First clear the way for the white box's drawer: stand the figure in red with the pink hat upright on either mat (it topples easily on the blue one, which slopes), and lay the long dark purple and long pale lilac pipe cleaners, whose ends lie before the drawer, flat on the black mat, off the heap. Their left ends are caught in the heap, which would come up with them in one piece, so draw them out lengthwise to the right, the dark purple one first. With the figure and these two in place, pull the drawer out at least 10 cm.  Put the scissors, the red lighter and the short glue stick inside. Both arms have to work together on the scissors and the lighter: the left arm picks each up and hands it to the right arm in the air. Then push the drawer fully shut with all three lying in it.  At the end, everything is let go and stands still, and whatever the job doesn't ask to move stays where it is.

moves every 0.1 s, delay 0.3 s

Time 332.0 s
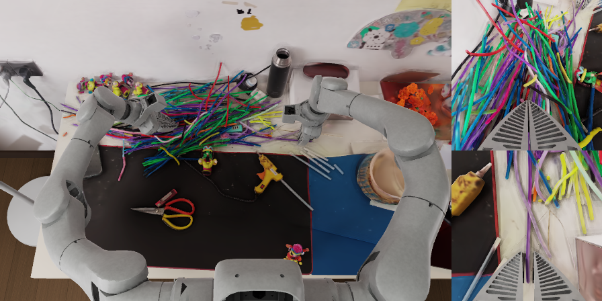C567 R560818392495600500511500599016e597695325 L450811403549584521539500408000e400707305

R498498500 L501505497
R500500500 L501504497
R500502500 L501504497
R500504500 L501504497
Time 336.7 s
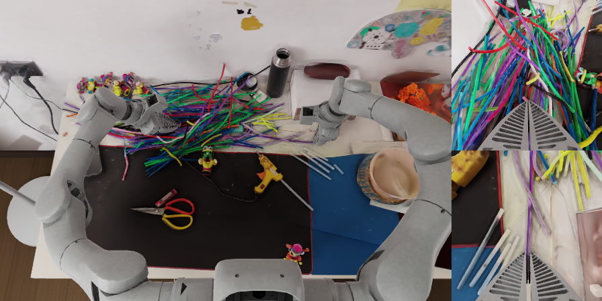C567 R574817389494600499511501599003e606692320 L451811403550584521539500408000e401708306

R537501495 L499503500
R540502494 L499503500
R539500496 L499502499
R536500497501498499500 L499502499
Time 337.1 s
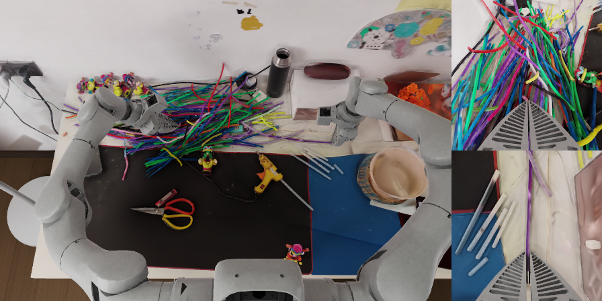C567 R590816388500600499512501599003e611692316 L451812403549584521539500408000e401708306

R533500497501496499500 L499502499
R525492497500493499500 L499502499
R519484497500491499500 L499502499
R503468499500493499500 L499502499
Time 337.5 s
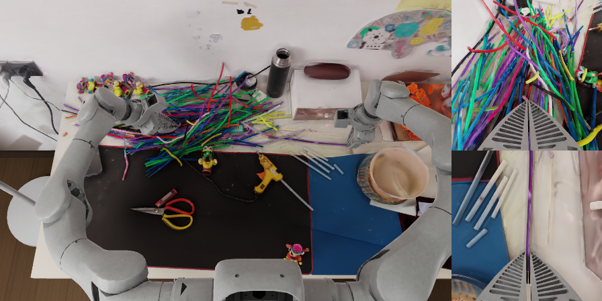C567 R603816387500600500510500599003e615692312 L451812403549584521539500408000e401708306

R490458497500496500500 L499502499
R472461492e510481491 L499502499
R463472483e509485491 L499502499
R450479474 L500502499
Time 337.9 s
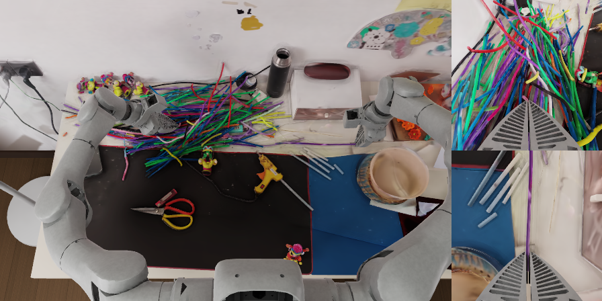C567 R606808385500600499501501600003e619688309 L451812403549584521539500408000e401708306

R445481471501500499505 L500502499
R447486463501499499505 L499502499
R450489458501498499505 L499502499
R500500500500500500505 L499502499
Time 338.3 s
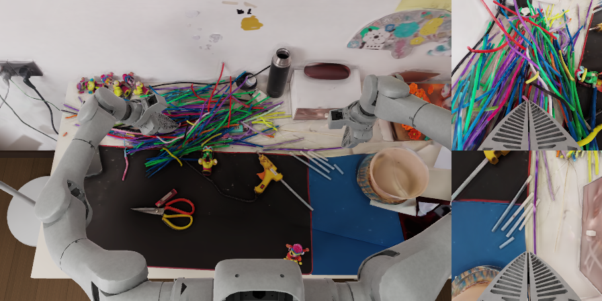C567 R589798377500600499500501600000e621682307 L451812403549584521539500408000e401708306

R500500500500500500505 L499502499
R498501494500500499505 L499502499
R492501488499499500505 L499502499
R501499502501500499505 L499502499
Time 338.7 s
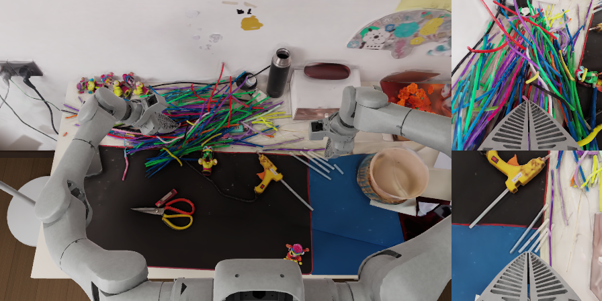C567 R577795369500600499499501600000e622679306 L451812403549584521539500408000e401708306

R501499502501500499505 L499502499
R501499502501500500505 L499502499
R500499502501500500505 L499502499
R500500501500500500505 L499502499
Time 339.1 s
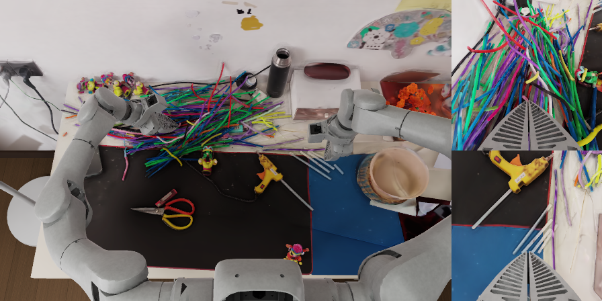C567 R576795366500600499499501600000e622679306 L451812403549584521539500408000e401708306

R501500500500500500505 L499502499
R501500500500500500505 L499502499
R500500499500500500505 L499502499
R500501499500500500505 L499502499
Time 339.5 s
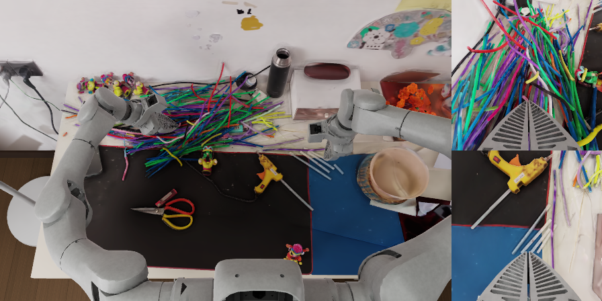C567 R576795366500600499499501600000e622679306 L451812403549584521539500408000e401708306

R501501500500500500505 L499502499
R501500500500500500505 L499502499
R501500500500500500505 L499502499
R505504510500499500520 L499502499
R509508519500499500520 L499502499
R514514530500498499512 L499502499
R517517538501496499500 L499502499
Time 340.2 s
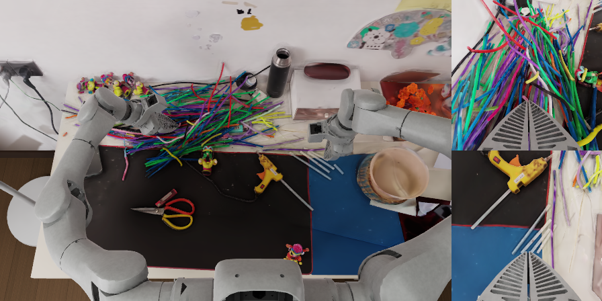C567 R576795367500600500499500600004e621679307 L451812403549584521539500408000e401708306

R513521534501496500500 L499502499
R509526524 L499502499
R504526511 L499502499
R500524503 L499502499
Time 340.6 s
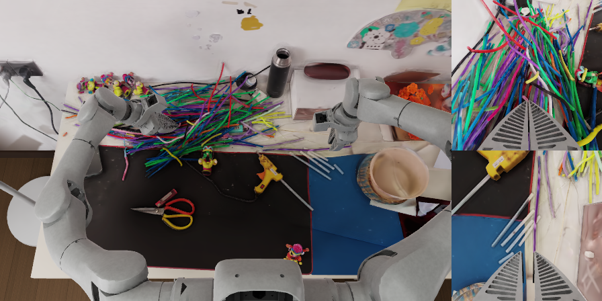C567 R582800380501600501496499600018e618682310 L451812403549584521539500408000e401708306

R497514500e498513500 L499502499
R497506500e500509499 L499502499
R499503498 L499502499
R500502498 L499502499
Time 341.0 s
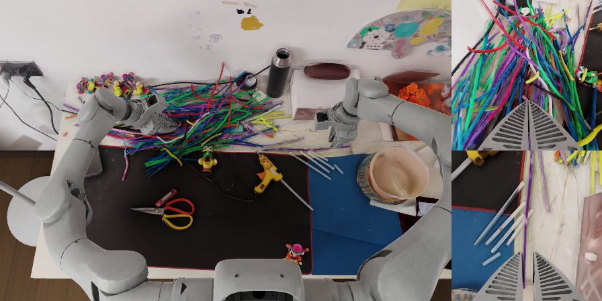C567 R585809385501600501495499600018e615687313 L451812403549584521539500408000e401708306

L499502499
L499502499
L499502499
L499503499
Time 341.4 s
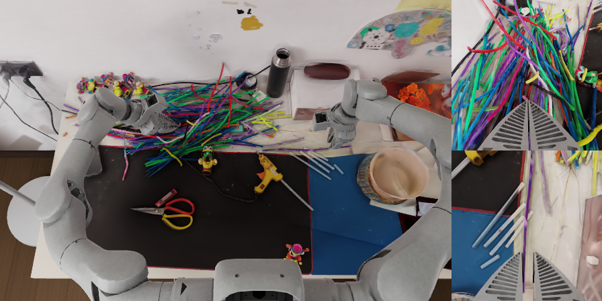C567 R584810384500600501495499600018e615690313 L451812403549584521539500408000e401708306

R501505497 L499503499
R501510495500502500500 L500502499
R500514496 L500502499
R499515497 L499502499
R498510499 L499502499
R496504499 L500502499
R496501500
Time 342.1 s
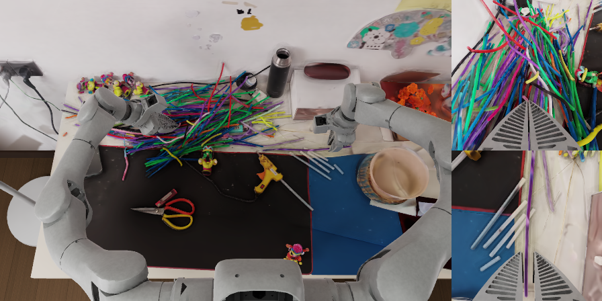C567 R585813383501600501496499600018e615691313 L451812403549584521539500408000e401708306

R496500500
R496500500
R496500500
R497500500 L499501499
R498500500
hold
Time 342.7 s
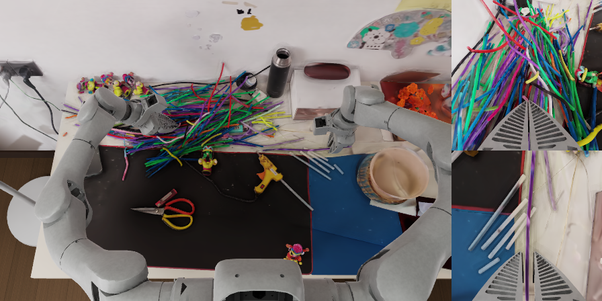C567 R585815383501600501497499600018e614692313 L451812403549584521539500408000e401708306

hold
hold
R499500500500500500487
R499500500500500500487
R500500500500500500495
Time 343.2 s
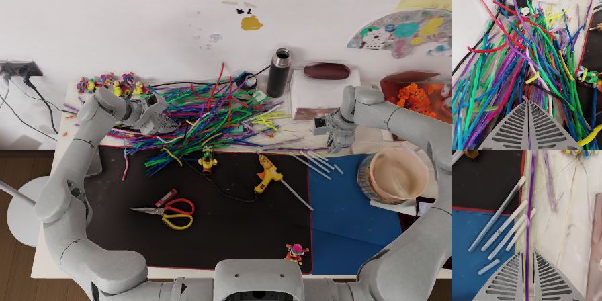C567 R585815383501600501496499600018e614692313 L451812403549584521539500408000e401708306

hold
hold
hold
hold
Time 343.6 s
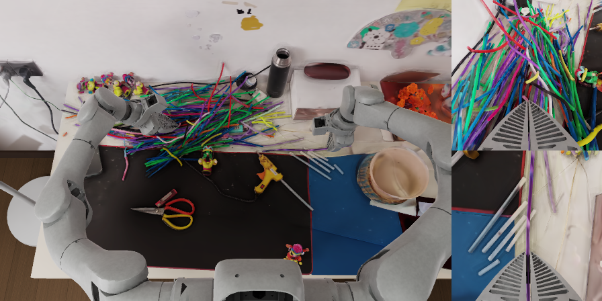C567 R584815383500600501496499600003e615692313 L451812403549584521539500408000e401708306

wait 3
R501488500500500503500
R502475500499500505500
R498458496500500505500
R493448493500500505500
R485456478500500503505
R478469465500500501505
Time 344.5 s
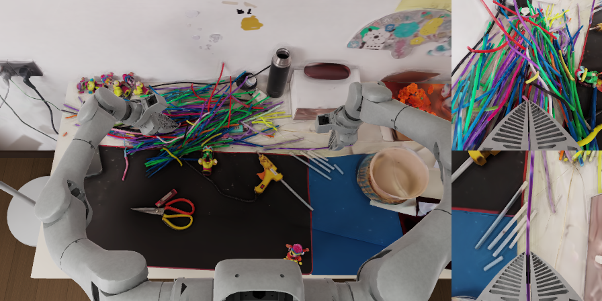C567 R584809382496600500496500600002e617690311 L451812403549584521539500408000e401708306

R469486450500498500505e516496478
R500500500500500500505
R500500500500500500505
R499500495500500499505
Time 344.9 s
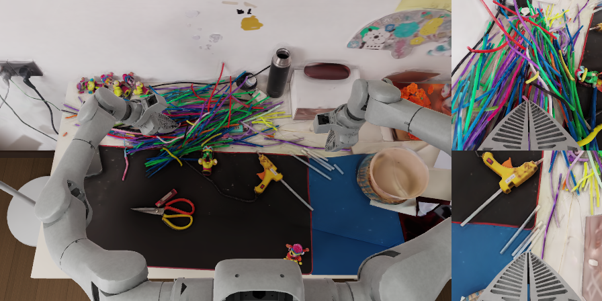C567 R576795371492600499495500600000e623683305 L451812403549584521539500408000e401708306

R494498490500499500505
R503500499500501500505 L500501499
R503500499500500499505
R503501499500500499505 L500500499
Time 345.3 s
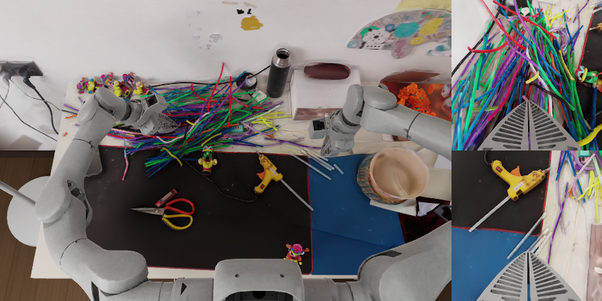C567 R573794369492600499494500600000e624683303 L451812403549584521539500408000e401708306

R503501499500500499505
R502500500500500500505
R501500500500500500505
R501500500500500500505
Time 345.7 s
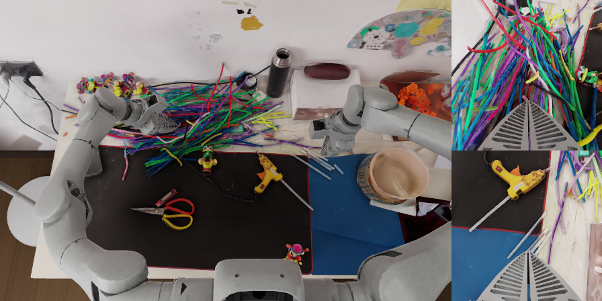C567 R574794369492600500494500600000e624683303 L451812403549584521539500408000e401708306

R505505509500502498518 L499501499
R508510517500504497518
R511518528500506496511
R512521536500508496500
R509527530499506496500 L500502499
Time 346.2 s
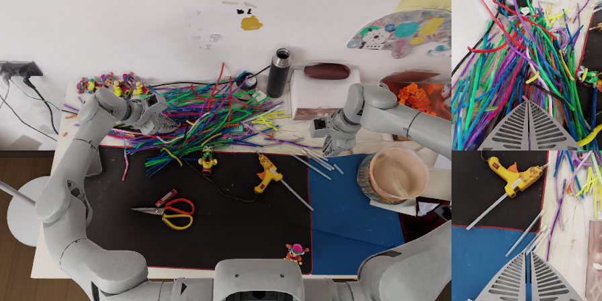C567 R576795371494600500496500600011e623684305 L451812403549584521539500408000e401708306

R503532521499504498500 L500502499
R498529509 L500502499
R496524501 L500501499
R494513498
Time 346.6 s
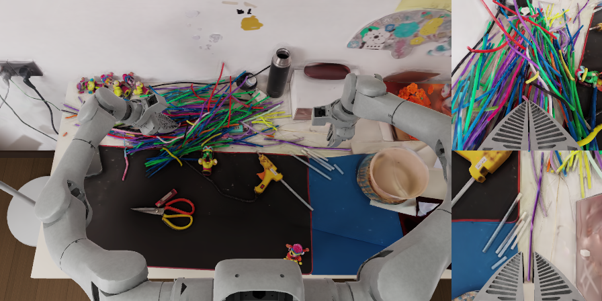C567 R582804384500600500505499600016e616688313 L451812403549584521539500408000e401708306

R494505499
R495501500
R495500500 L500500499
R495500500
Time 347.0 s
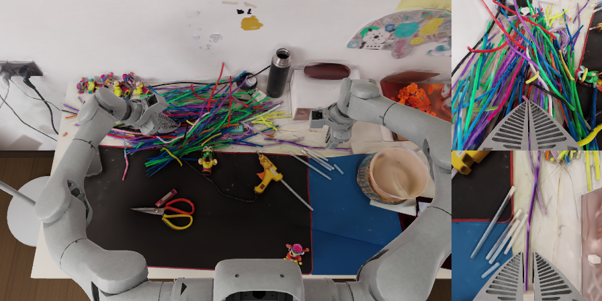C567 R582811385501600500506500600016e612693315 L451812403549584521539500408000e401708306

R495500500
R496500500
R498500500
hold
hold
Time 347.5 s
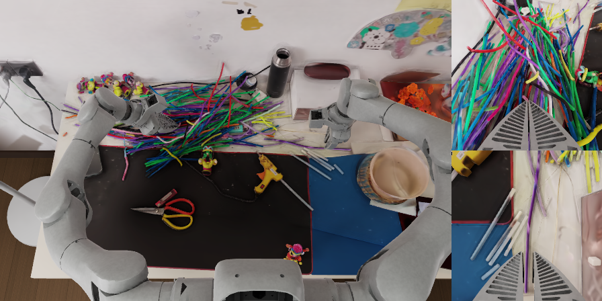C567 R581811385500600500506500600016e612693315 L451812403549584521539500408000e401708306

hold
R501510500500502500500
R502520499500504500500
R502520497500503499500
R502515497
R501507499 L500499499
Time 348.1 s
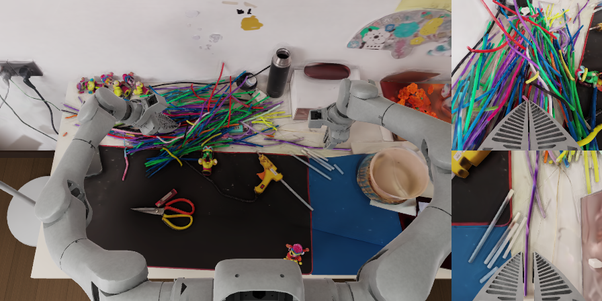C567 R581813385500600500508500600016e612694315 L451812403549584521539500408000e401708306

R501503499
hold
L500500499
hold
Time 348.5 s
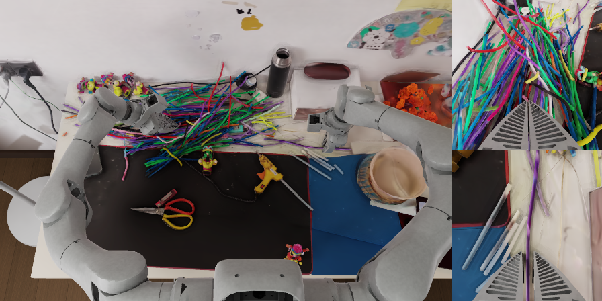C567 R581818385500600500509500600016e611697315 L451812403549585521539500408000e401708306

R501501500500501500489 L500501499
R501501500500501500489
R501501499500500500495 L500502499
L500502499
L500502499
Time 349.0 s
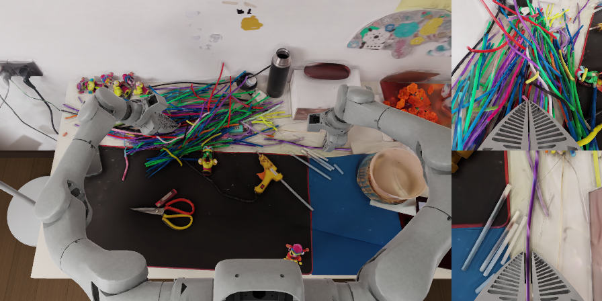C567 R581818385500600500510500600006e611697315 L451812403549585521539500408000e401708306

L500502499
L500502499
L500502499
L500502499
L500502499
L500502499
L500502499
L500502499
L500502499
R501490500 L500502499
R501480500 L500502499
R503483501 L500502499
R505493500 L500502499
R505499498 L500502499
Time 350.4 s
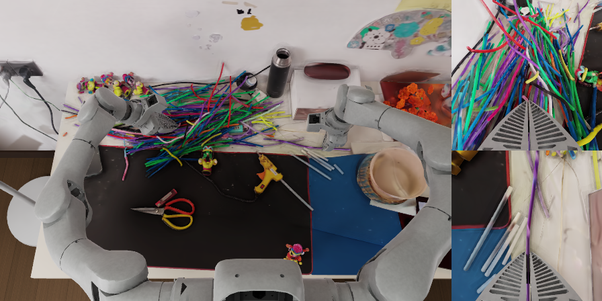C567 R580816384500600500509500600003e611696315 L451812403549584521539500408000e401708306

R505500498 L500502499
R505500499 L500502499
R505500499 L500502499
R504500499 L500502499
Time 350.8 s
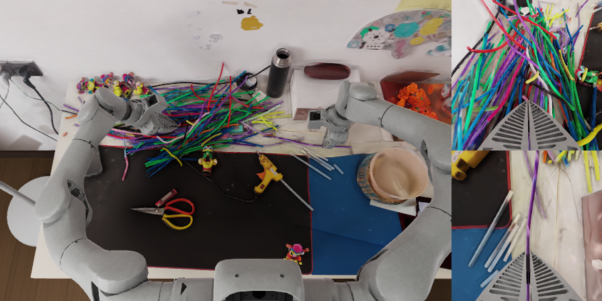C567 R580814385499600501509499600003e612694315 L451812403549584521539500408000e401708306

R503500500 L500502499
L500502499
L500502499
L500502499
R499488498 L500502499
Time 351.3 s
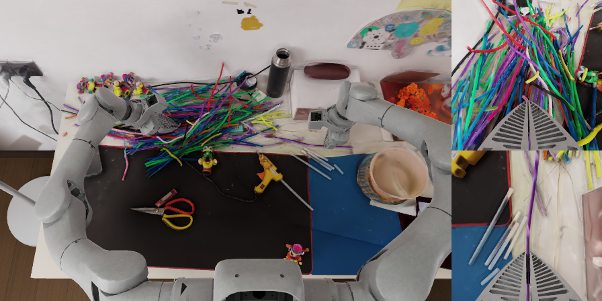C567 R581814385500600500510500600003e613694314 L451812403549584521539500408000e401708306

R499476495
R494467489
R491465484
R481475471500498500500
R473486459500496500500
R468496452500495501500e511503488
